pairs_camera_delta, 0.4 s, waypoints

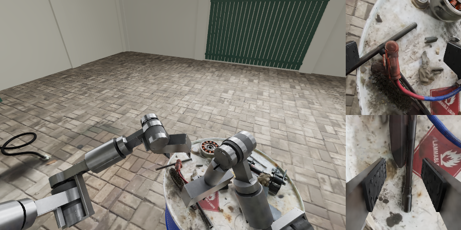R 97 323 630, -11 70 71, 88 -26 39, 39. L 27 189 771, 32 53 78, 94 -11 -31, 94. Base. Camera 688, 0 -83 -55

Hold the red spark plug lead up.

R: position x=-7 y=+17 z=-16 rotation rx=-1.1 ry=-0.5 rz=-1.0 grip=-1 | L: position x=+0 y=+0 z=+0 rotation rx=+0.1 ry=+0.0 rz=+0.0 | base forward=+0 left=+0 turn_left=+0.0
